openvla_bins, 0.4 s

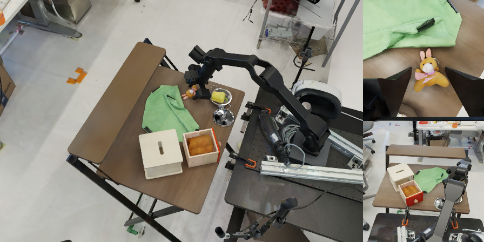R 52 -135 1602, -42 57 71, -24 -82 52, 71. Camera 1297, 0 -54 -84

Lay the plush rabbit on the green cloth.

128 128 128 128 128 128 165
